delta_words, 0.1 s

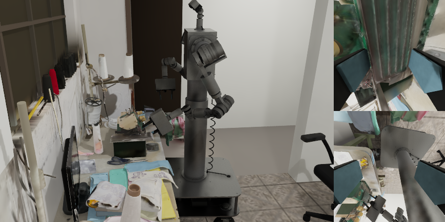R -6 685 2170, 5 94 -34, 99 0 15, 81. L -124 745 1687, -86 49 -11, 48 87 7, 60. Base. Camera 841, 0 34 94, 100 0 0

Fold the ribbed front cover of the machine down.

R right 0 open 1 L right 3 down 1 tipaway 0 open 1 B500500500
